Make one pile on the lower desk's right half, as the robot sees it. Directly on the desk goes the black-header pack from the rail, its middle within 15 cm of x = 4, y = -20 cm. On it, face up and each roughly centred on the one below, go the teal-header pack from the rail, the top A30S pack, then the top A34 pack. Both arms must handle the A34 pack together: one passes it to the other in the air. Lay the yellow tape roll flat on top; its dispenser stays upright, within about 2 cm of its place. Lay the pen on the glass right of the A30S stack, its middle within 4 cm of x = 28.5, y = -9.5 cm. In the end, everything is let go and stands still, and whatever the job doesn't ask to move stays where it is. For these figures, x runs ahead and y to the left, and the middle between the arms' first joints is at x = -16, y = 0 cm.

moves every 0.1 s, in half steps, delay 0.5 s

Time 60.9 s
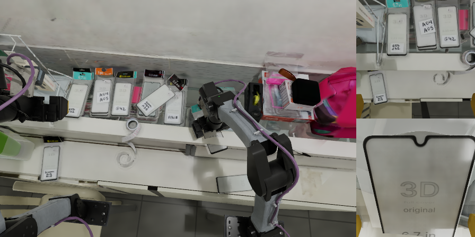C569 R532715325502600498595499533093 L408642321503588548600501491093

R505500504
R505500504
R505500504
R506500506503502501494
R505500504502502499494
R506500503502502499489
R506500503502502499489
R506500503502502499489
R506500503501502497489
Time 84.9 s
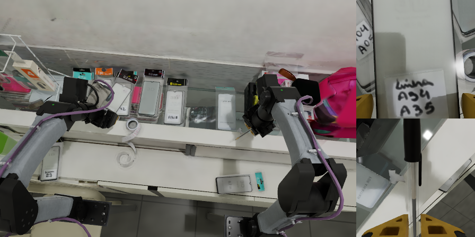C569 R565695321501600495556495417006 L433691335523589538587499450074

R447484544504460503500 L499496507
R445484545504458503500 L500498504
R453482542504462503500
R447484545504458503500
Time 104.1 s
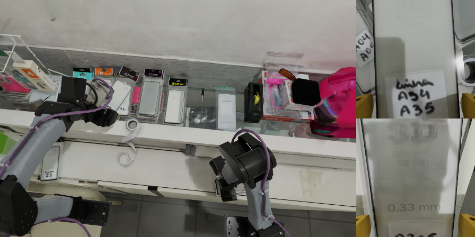C569 R557765275520598497508496400074 L434690337525588541586499449074

R506496503
R505496502
R506496499
R504496500
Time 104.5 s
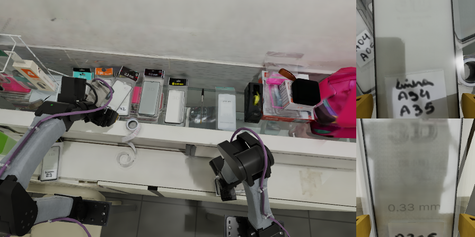C569 R557766276520598498508496400074 L434690337525588541586499449074

R504496500
R503496498
R503496496
R501496497
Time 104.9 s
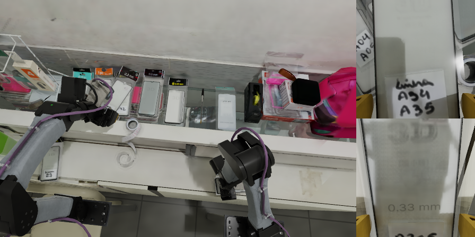C569 R557766276520598499507497400074 L434690337525588541586499449074

hold
hold
R499498503
R497498504
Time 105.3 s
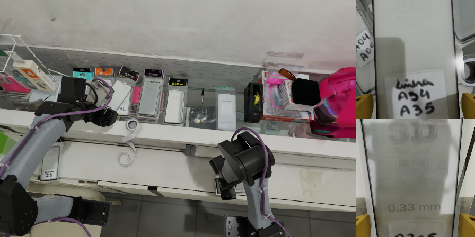C569 R558766276521598499506497400074 L434690337525588541586499449074

hold
hold
hold
hold
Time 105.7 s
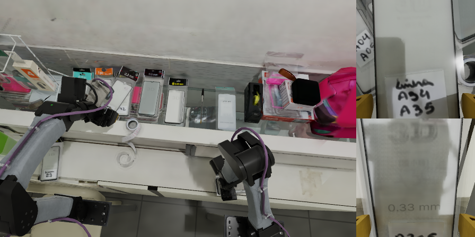C569 R558765276522598498506496400074 L434690337525588541586499449074

hold
R500500500500500500520
R500500500500500500520
R500500500500500500513
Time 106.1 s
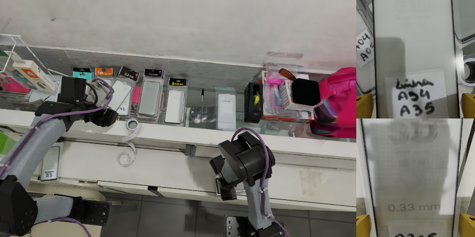C569 R558765276522598498506497400074 L434690337525588541586499449074

hold
R500474500 L514500492500506500500
R500446500 L529500486500512500500
R500422500 L544500480500520500500
R506414485 L558502472500526500500
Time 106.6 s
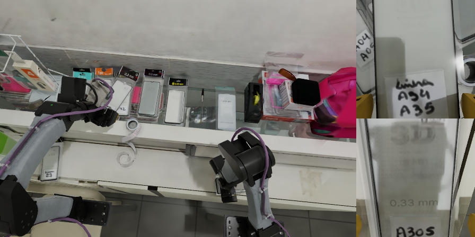C569 R558765276522598498506497400093 L434690337525588541586499449074

R515422469490500494500 L560502471500528500500
R517424461484500493500 L564502467500530500500
R517422461484500493500 L568502462499532498500
R515416466484500493500 L575504458499536498500
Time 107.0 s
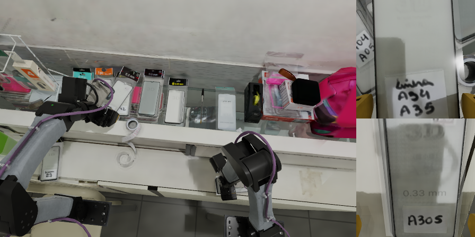C569 R556758281519598504506503400093 L436690336526588540585499447074

R513442470487500493500 L554504465498528497500
R510440476488498495500 L556504464496528497500
R509434479488498495500 L560504464496530497500
R505416488490498499500 L577506457496536497500
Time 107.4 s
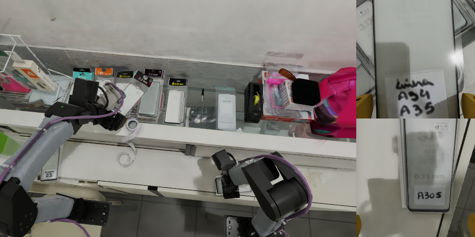C569 R556746280519598504506503400093 L444690333530588537577501437074

R502436495493498499500 L559504467496528497500
R504436486488496500500 L560500471496528497500
R507432480487494501500 L562496472498530497500
R502414487490492503500 L578496468498534497500
